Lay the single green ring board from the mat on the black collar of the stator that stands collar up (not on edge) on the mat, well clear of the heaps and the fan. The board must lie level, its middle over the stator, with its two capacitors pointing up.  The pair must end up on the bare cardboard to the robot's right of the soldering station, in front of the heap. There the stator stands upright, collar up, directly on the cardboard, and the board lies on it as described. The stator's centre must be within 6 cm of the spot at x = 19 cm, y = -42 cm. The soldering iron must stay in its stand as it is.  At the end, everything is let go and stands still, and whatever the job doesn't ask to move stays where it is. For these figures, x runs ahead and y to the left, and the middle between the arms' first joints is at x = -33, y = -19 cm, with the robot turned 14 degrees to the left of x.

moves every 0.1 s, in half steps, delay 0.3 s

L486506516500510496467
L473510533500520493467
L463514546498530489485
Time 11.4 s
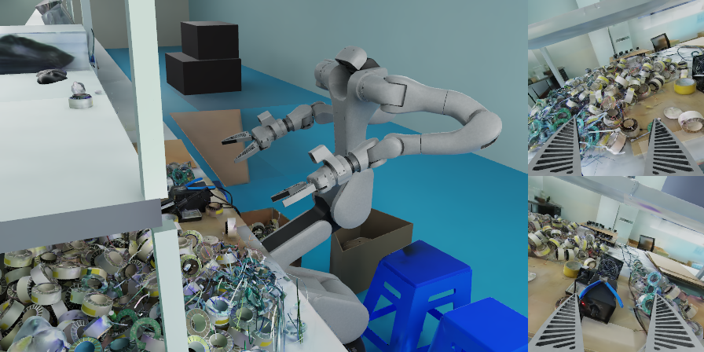C520 R464651740411534468458469585119e625618773 L510652617413535466475528593119e660592618

L457518552499534487500e476512477
L454520554499536487500e468520471
L452512548497536488500
L452512551497536488500
L452514551497536488500
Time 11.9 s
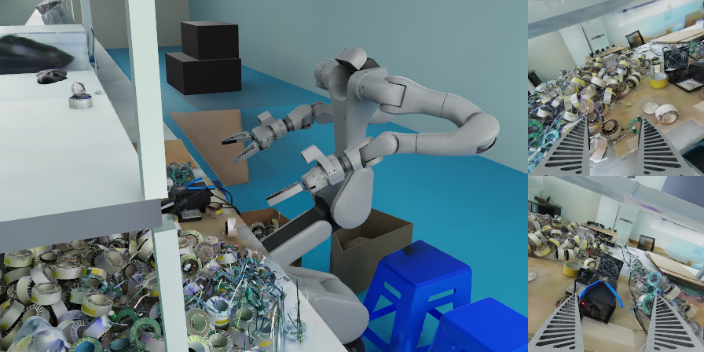C520 R464651740411534468458469585119e625618773 L501657629411544489502528596085e654592612

L450514552497536488500
L449512550497536488500
L449510550495536489500
L449512548495536489500
L450514552497536488500
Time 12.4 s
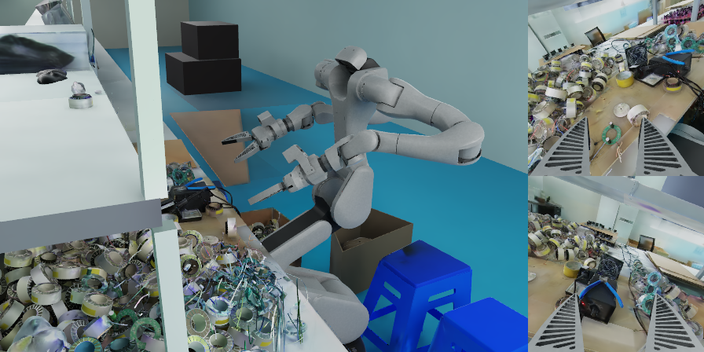C520 R464651740411534468458469585119e625618773 L490661644418555517536526590085e636590599

L447510551498536489500
L464502529497522495500e427476484
L448484523494524499500e426502480
L438486536495532496500
L440478528496526500500e437596485
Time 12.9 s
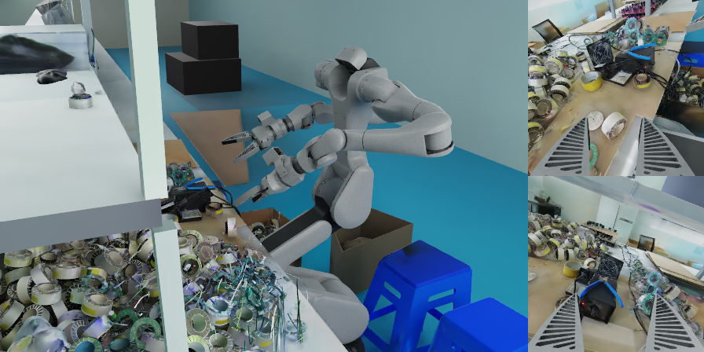C520 R464651740411534468458469585119e625618773 L483669657433564538562519576085e612584589

L426478548496534498500e407618489
L422480567500540496500e373608496
L431472552500528500500e395566501
L433472544500524500500e401536507
L451504549500528493500
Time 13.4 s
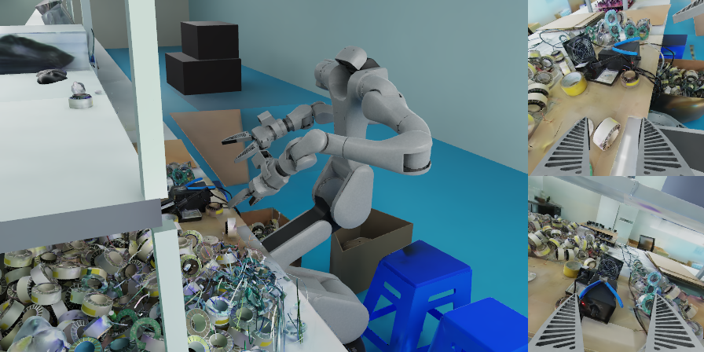C520 R464651740411534468458469585119e625618773 L477675665449570550578514561085e597596587

L455496537500520496500
L454494540501520497500
L459514551501524494500
L458510550501522494500
L460514550500522496500
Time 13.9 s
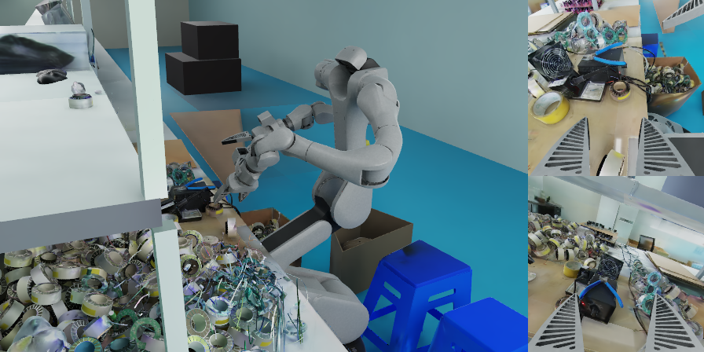C520 R464651740411534468458469585119e625618773 L467676676465573559590509543085e573606590

L465520550501520497500
L469518549501518497500
L476516541501514497500
L484504524502508499500
L488504519500506500500
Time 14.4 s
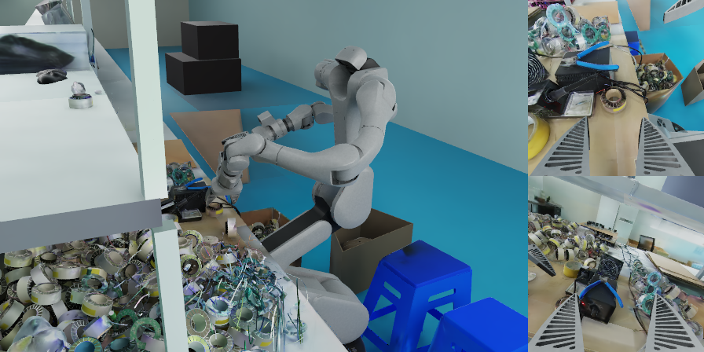C520 R464651740411534468458469585119e625618773 L459683687480574564596503526085e554607598

L490512518499508498500e467482515
L489510521499508498500e466478517
L482500513500504500500
L488500515500504500500
L496504512
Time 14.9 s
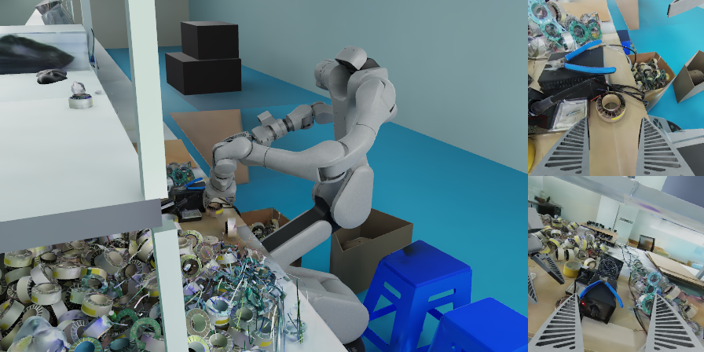C520 R464651740411534468458469585119e625618773 L457687693486575565598501519085e546607603

L495504510500504500500
L496506509500506500500e480482510
L496506509e479478508
L487498506500502500500
L491498505
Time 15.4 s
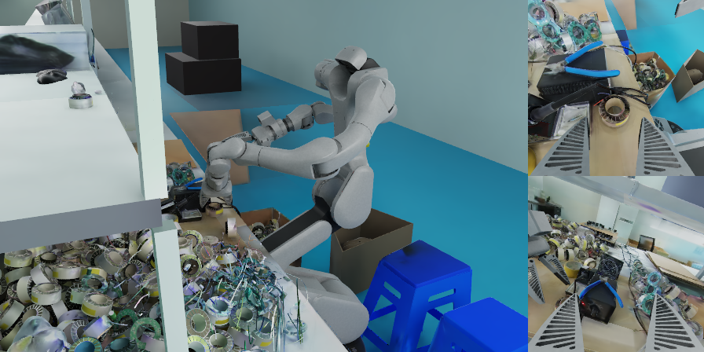C520 R464651740411534468458469585119e625618773 L456688696490574566599500516085e541605606

L499498506
hold
hold
hold
hold
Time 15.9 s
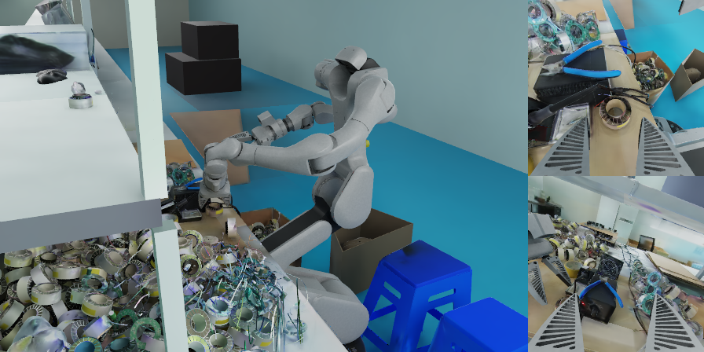C520 R464651740411534468458469585119e625618773 L454688696490574566599500515085e539603607

hold
L498516515
L496528528
L497532530
L498528523
L497522518
L495518515
L496516512
L498514508e493496507
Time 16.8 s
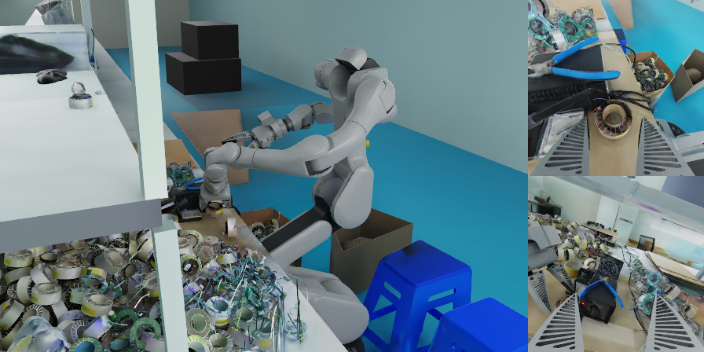C520 R464651740411534468458469585119e625618773 L454694702490574566599499515085e536605611

L497514507e493494504
L492506502
L494504506
L496506509
L497508507
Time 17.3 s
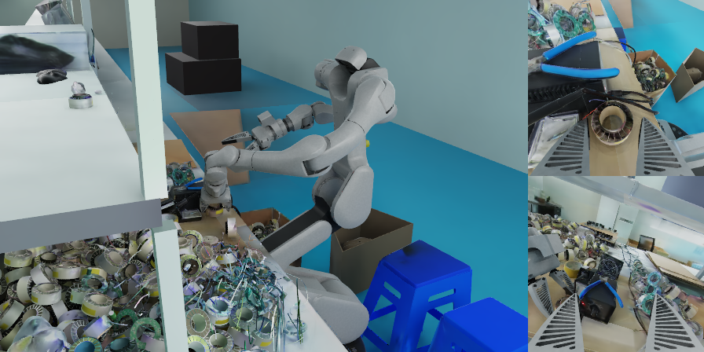C520 R464651740411534468458469585119e625618773 L453697705491574566599499515085e535605613

L499506503
L500504500
hold
hold
hold
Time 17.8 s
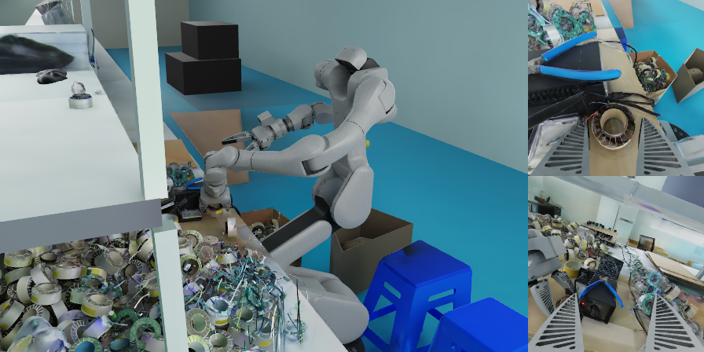C520 R464651740411534468458469585119e625618773 L453698706490574566599500515085e534606614

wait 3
L499502498500500500495
L499500498500500500495
L499500498500500500490
L500500500500500500490
L500500500500500500490
L500500500500500500490
L500500500500500500495
L500500500500500500495
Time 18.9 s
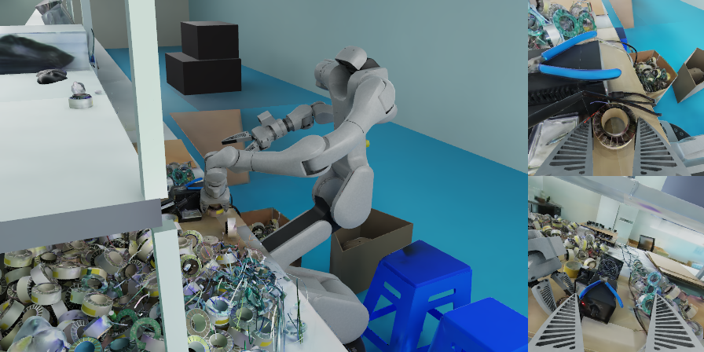C520 R464651740411534468458469585119e625618773 L453698706490574566599500515071e534606614

L502492485500500500495
L504486469500500500505
L512484455500488500500
L518480449501476502500
L530494446500466500500
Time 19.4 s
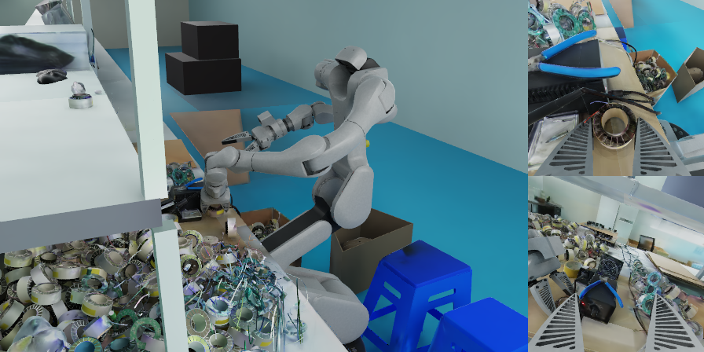C520 R464651740411534468458469585119e625618773 L454698703491575566599499515071e538606611

L534502448499464498500
L528508469500478496500
L524510474501484497500
L518502475500480500500
L523506472499480498500
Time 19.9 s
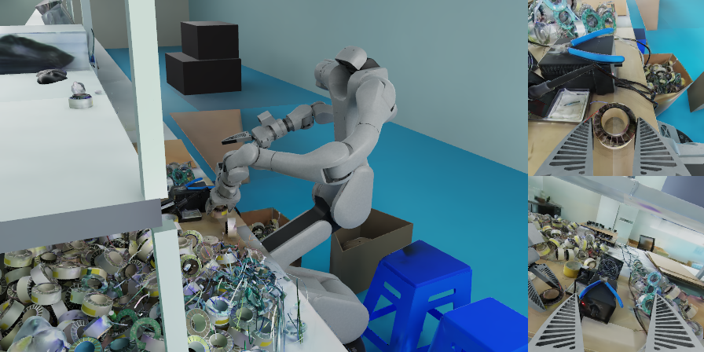C520 R464651740411534468458469585119e625618773 L459695693475575562593500537071e551607600

L519506481501488497500
L512508485501494497500
L507508489
L505506490500496500500
L504502491
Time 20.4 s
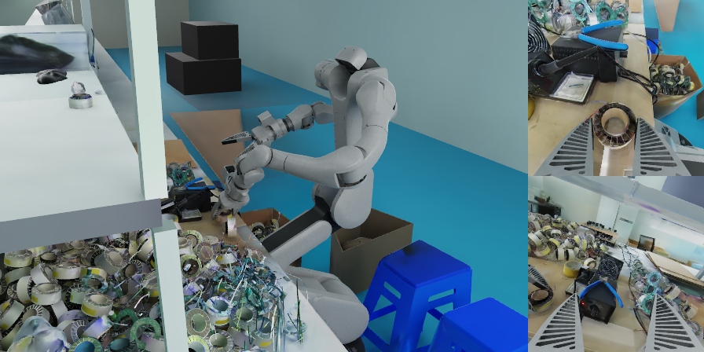C520 R464651740411534468458469585119e625618773 L462696688468574558588500548071e559609596

L505502492
L503502493
L501502494
L501502494500498500500
L502502496
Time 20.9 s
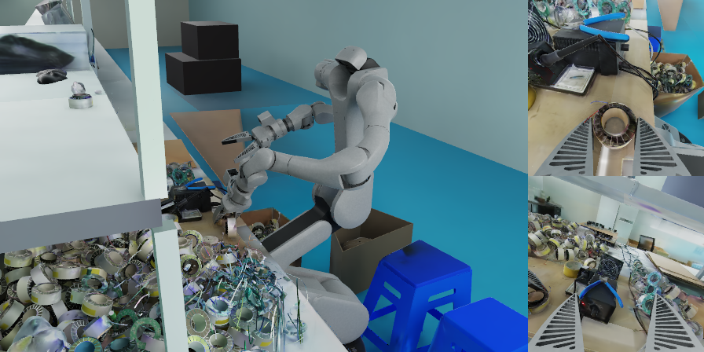C520 R464651740411534468458469585119e625618773 L464698686467575558587500550071e561609595

L501502497
L501502497
L501502497
L501502494
L501502497
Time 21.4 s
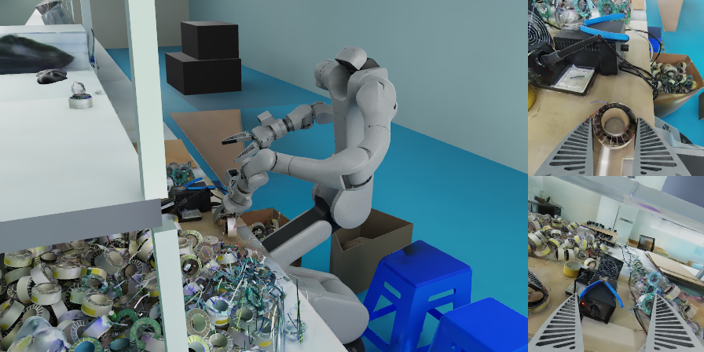C520 R464651740411534468458469585119e625618773 L464698686466574558587500550071e562609595

L501500497500498500516
L501500497500498500516
L500500500500500500511
L499496503
L498496501
hold
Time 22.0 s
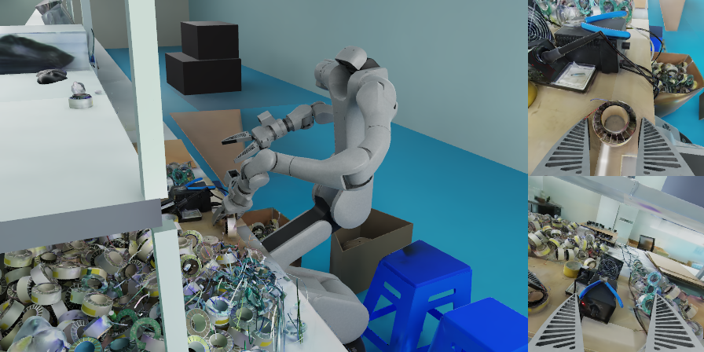C520 R464651740411534468458469585119e625618773 L464699685466575557586500551085e563609594

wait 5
R508508479497496495481 L504478495
R513518457495490491481 L509458488
R515520448495488491493 L512446474
R515518448494488490500 L514440470
R516522450494488490500 L515438467
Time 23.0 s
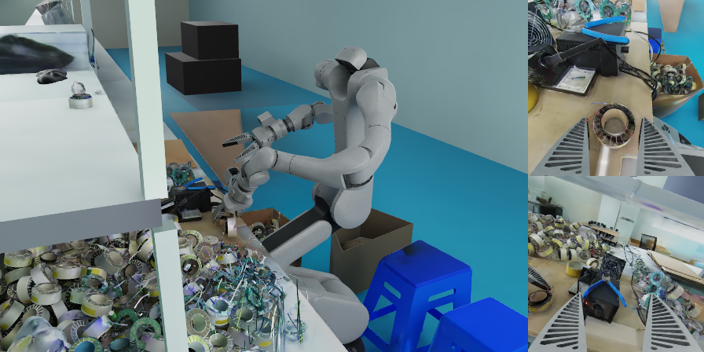C520 R465653736414536465454472584099e625619774 L464694684466574558586500551085e564607593

R515518448495488491500 L512448455496494498500
R517522447494488490500 L506456442495490496500
R514524451494488490500 L505460440495488496500
R516526453495490491500 L501476433493484497500
R517528452493490493500 L498492424492480495500
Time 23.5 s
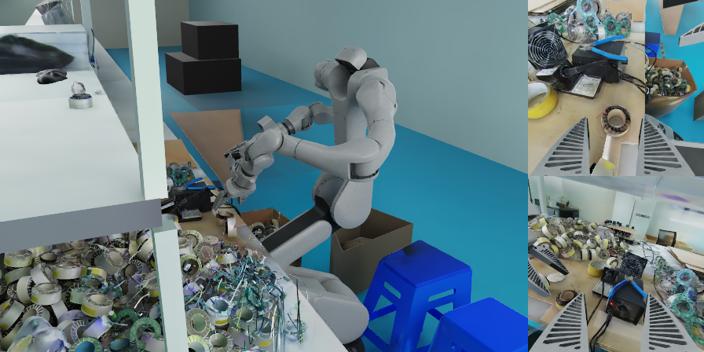C520 R470658723421541454443481580099e622623775 L467679676465575556585500553085e569599589

R518532456495488491500 L498500421491480494500
R519534458495490491500 L497512422491482494500e520498497
R518538461495490491500 L495520423494482494500e520502497
R518540461495490491500 L502530426496482493500
R515540467494492494500 L504538430495488496500
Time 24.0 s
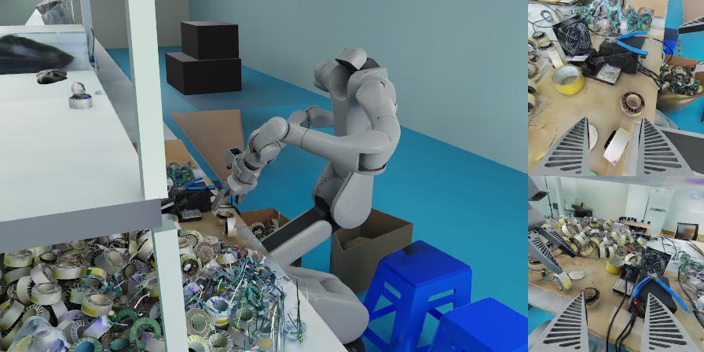C520 R474666712429544445435489575099e618628776 L466674658460579546576501565085e575594586

R515538472495494496500e498504489 L504544439496492498500
R514534477497494495500 L506544452
R510528482498496497500 L505536462498496497500
R507520484497496499500 L504532469
R505516485496496498500 L505528478
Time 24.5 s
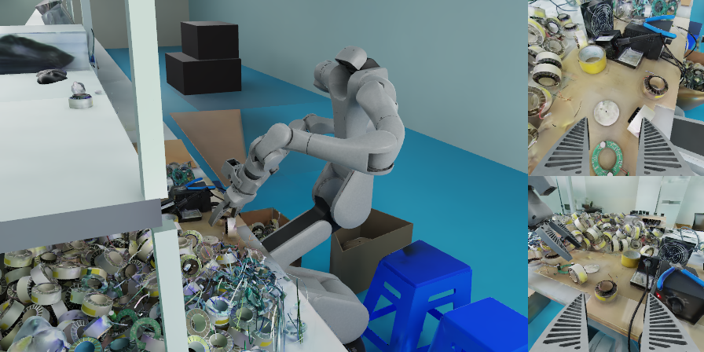C520 R479676705436546439430496571099e617630775 L465682643458581540569501572085e579593585

R504512491 L506524482
R503510493 L505522485
R503508493 L503518486
R503506493499498498500 L504516488
R503506493 L504516491
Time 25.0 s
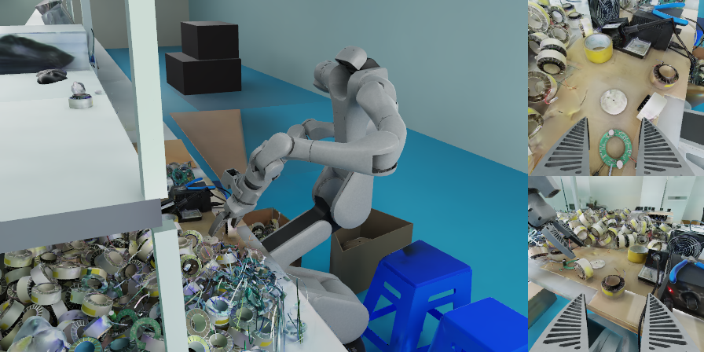C520 R480681702438546437428498570099e616631774 L466687638458582539568501573085e580594585

R501508494 L505516492
R502510496 L505516492
R503506493 L505514490e504514502
R501500494 L505512492e504512502
L507512500
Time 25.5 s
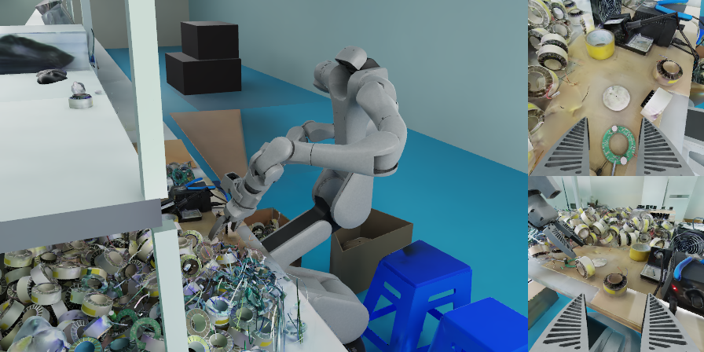C520 R481683701439547436428499569099e616631774 L466689636458582539568501573085e580594586

L506510501
L504508500
L504508500
L506508499
L504506500
L502504499
hold
